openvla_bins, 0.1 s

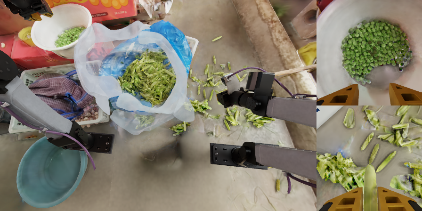R 301 -53 594, -19 -24 95, 92 -39 8, 11. L -436 -343 468, -12 -12 99, 92 -37 7, 28. Camera 737, -5 -29 -96

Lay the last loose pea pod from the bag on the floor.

137 136 143 126 127 123 26 128 128 128 128 128 128 76
